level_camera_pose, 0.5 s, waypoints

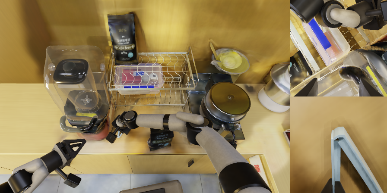R -109 901 356, 0 100 1, -82 -1 57, 1. L -229 616 191, 56 49 67, -54 83 -15, 36. Base. Camera 916, 1 84 54, 100 -1 0
R473725339500600501418499557001 L443654298556549567446583485036 B500500500

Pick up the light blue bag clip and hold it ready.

R471718333498600501418498557000 L443658298562546563450586487036
